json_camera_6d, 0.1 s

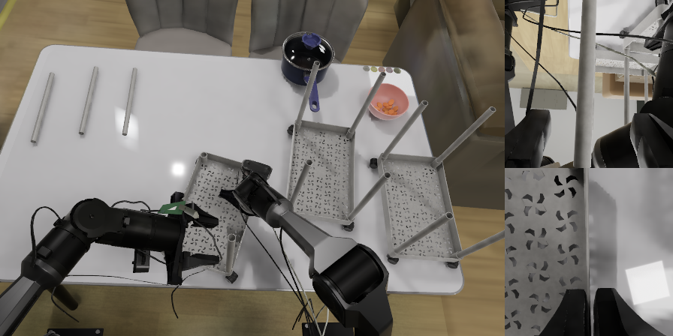R -1 98 926, -1 26 96, 96 28 -6, 2. L -76 132 667, 80 25 55, -6 -88 48, 51. Camera 919, 8 -48 -88
{"right": {"position": [-0.001, 0.098, 0.926], "rotation": [0.286, -0.924, 0.255, 0.958, 0.279, -0.063], "gripper": 0.002}, "left": {"position": [-0.076, 0.132, 0.667], "rotation": [-0.603, 0.411, 0.684, -0.058, -0.878, 0.476], "gripper": 0.051}}

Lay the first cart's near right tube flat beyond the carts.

{"right": {"position": [0.001, 0.103, 0.929], "rotation": [0.280, -0.920, 0.275, 0.960, 0.265, -0.091], "gripper": 0.000}, "left": {"position": [-0.074, 0.132, 0.667], "rotation": [-0.604, 0.404, 0.687, -0.051, -0.880, 0.472], "gripper": 0.051}}
